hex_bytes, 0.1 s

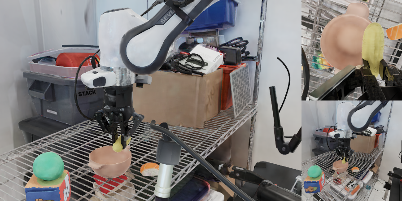R -85 343 753, -1 100 4, 96 2 -29, 21. Camera 447, 0 28 96, 100 0 0

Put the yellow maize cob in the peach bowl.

8057F480E7FC7FA809FFD
